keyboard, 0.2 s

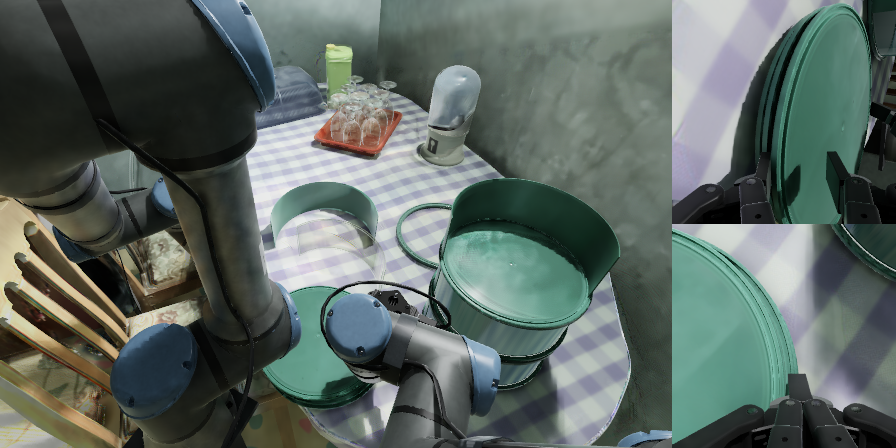R 77 665 327, 18 94 30, 86 0 -51, 0. L -129 658 454, 70 58 -42, 50 -82 -29, 40. Camera 703, 0 68 73, 100 0 0

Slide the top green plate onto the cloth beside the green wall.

R> a6 w4 L> x1
